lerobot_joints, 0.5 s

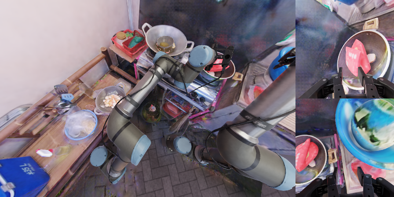R joints -125 -94 -38 -119 86 14, 306 -699 664, 22 -26 -94, -76 -65 0, 48. L joints -137 -125 -39 -46 79 61, 477 -478 581, 42 -76 -49, -70 7 -71, 39. Camera 85 -8 984, 38 -9 -92, -11 -99 5
{"right_j1.pos": -124.7, "right_j2.pos": -94.3, "right_j3.pos": -38.2, "right_j4.pos": -119.4, "right_j5.pos": 86.2, "right_j6.pos": 14.1, "right_grip.pos": 55, "left_j1.pos": -137.1, "left_j2.pos": -125.1, "left_j3.pos": -39.1, "left_j4.pos": -46.2, "left_j5.pos": 79.2, "left_j6.pos": 61.3, "left_grip.pos": 45}

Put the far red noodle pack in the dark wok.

{"right_j1.pos": -124.7, "right_j2.pos": -94.3, "right_j3.pos": -38.2, "right_j4.pos": -119.4, "right_j5.pos": 86.2, "right_j6.pos": 14.1, "right_grip.pos": 54, "left_j1.pos": -136.8, "left_j2.pos": -122.1, "left_j3.pos": -43.6, "left_j4.pos": -42.9, "left_j5.pos": 78.9, "left_j6.pos": 61.6, "left_grip.pos": 45}
